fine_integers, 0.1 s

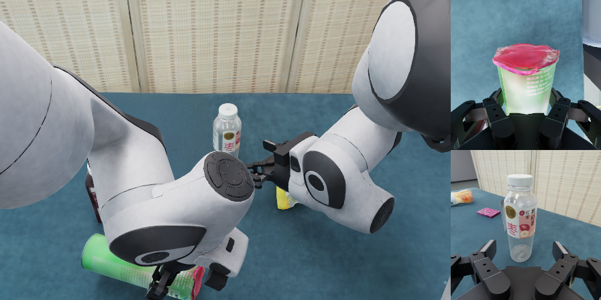R 582 -132 93, 74 58 -34, 61 -79 -1, 85. L 308 45 84, 11 32 -94, -94 33 0, 66. Camera -39 -33 765, 68 -5 -73, -4 -100 3
58165,-13227,9251,-21826,-7370,-15272,8490,30816,4491,8421,-16395,23242,2920,6573

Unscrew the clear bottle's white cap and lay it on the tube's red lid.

58164,-13226,9251,-21821,-7377,-15269,8489,30828,4505,8444,-16402,23258,2913,2553
